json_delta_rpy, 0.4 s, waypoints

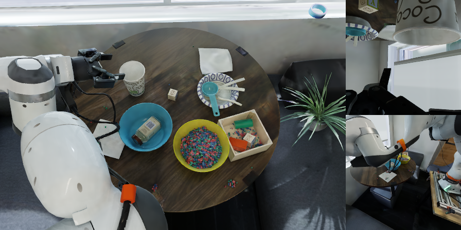R 777 171 166, 46 -75 -47, 85 53 0, 88. Camera 275 -13 796, 46 1 -89, 1 -100 0

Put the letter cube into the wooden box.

{"arm": {"position": {"x": -14.3, "y": -72.7, "z": -10.6}, "rotation": {"roll": 17.9, "pitch": 17.5, "yaw": 19.3}}}
